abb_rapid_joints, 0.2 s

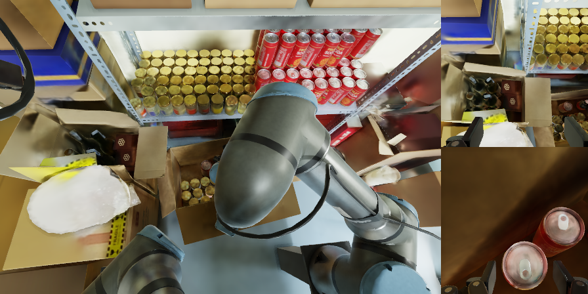R joints -32 -150 -123 4 59 88, 469 -58 130, 46 -26 -85, -50 -87 0, 66. L joints -45 -53 -110 -85 72 40, 374 367 794, 49 2 -87, 2 -100 -1, 87. Camera 148 58 1026, 41 -8 -91, -9 -100 4
T_ROB_R: MoveAbsJ [-31.6,-150.2,-122.6,4.4,59.5,87.6], vmax, fine, tool0;
T_ROB_R: g_MoveTo 66.3;
T_ROB_L: MoveAbsJ [-45.5,-53.3,-109.6,-85.1,71.8,39.7], vmax, fine, tool0;
T_ROB_L: g_MoveTo 87.1;

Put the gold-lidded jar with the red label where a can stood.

T_ROB_R: MoveAbsJ [-31.6,-147.8,-123.7,3.1,59.5,87.6], vmax, fine, tool0;
T_ROB_R: g_MoveTo 60.8;
T_ROB_L: g_MoveTo 87.2;
